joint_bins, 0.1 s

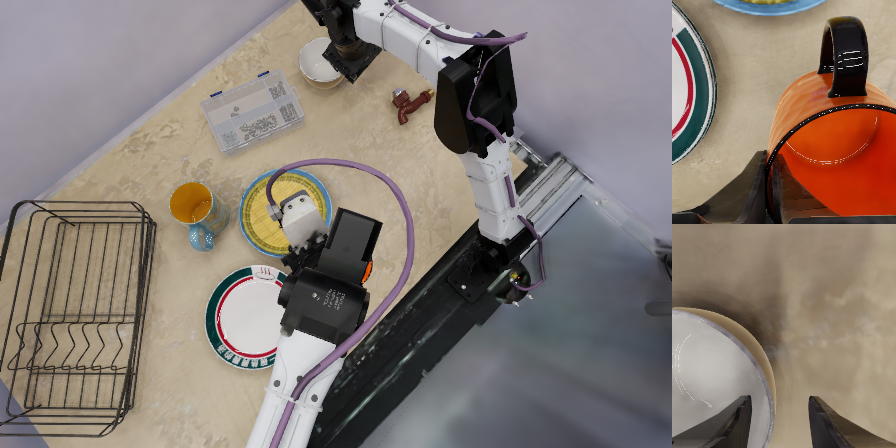R joints -4 133 118 -62 23 81, 500 -373 71, 18 -40 -90, -98 -7 -17, 35. L joints -64 105 95 -63 -20 -48, 203 -28 156, 42 -9 -90, -21 -98 0, 4. Camera 139 -1 767, 18 -16 -97, -69 -72 -1

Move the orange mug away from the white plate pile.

128 123 126 128 125 123 103 123 138 140 124 127 122 0
